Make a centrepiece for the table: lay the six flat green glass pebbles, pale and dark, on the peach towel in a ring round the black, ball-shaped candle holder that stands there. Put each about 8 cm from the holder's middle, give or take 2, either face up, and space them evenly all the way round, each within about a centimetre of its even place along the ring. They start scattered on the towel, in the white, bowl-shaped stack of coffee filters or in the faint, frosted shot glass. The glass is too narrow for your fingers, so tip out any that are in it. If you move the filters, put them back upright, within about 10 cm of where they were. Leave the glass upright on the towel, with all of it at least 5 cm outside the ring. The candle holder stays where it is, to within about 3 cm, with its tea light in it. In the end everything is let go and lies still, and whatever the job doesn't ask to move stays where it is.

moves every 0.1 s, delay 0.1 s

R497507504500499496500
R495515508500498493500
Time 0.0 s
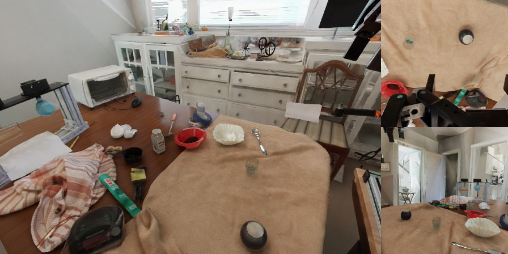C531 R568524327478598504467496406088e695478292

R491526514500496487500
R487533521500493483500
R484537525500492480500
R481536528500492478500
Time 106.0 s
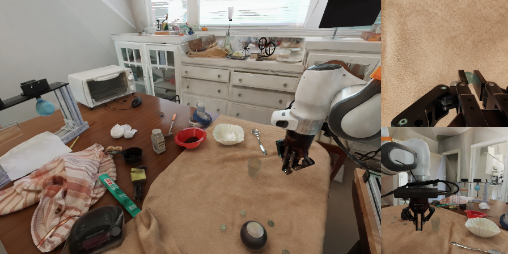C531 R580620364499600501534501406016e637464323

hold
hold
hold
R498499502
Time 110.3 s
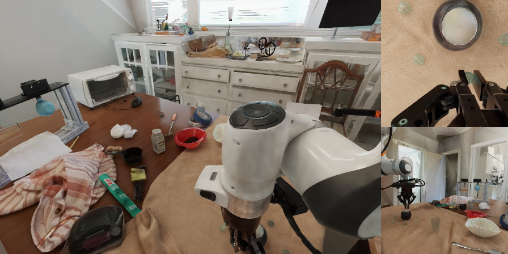C531 R523620306502600502534501406016e607474314

R492525491
R493524493
R494523493
R494520493
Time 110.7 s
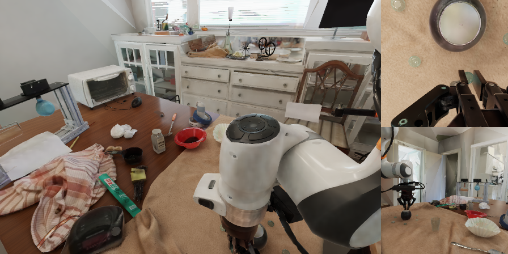C531 R523624305503600502534501406016e604477314

R494519493
R494519493
R494518493
R494517493
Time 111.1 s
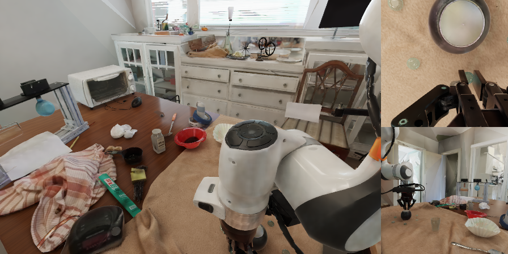C531 R522627305503600502534501406016e602478314

R494517493
R494515493
R495513493
R495512493
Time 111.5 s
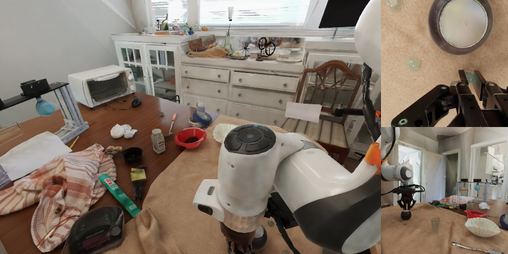C531 R522628305503600502534501406016e601479314

R495511493
R495511493
R495511493
R497510494499500502514
R498508496499500501511
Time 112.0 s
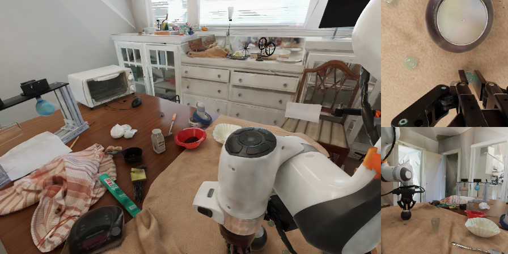C531 R521630304501600501534500406016e600480314

R498504499499500501511
R499500500
R499498501
R500497501
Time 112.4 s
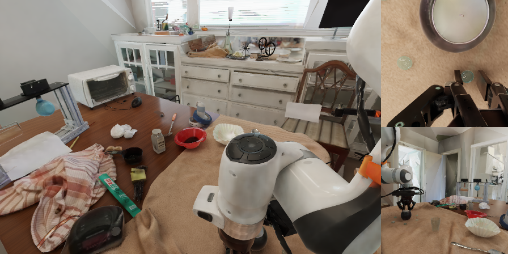C531 R521631303500600500534500406027e598481314

R501498501
R502498501
R502498501
R502498501
R502498500
R502498500
R502498499
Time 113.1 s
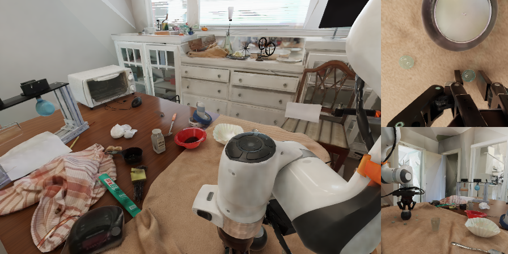C531 R520631304500600500534500406027e598481314

R502498499
R502498499
R502499499
R503499499
R503500499
R503500499
R502500499
hold
